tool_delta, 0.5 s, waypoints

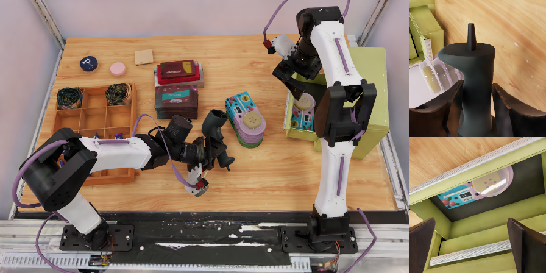R 271 794 608, -8 99 7, 61 -1 80, 87. L 14 862 424, 81 58 1, -58 81 -11, 35. Camera 936, -3 88 48, 100 3 0

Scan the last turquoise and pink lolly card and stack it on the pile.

R496522515506504465501 L500500500500500499465
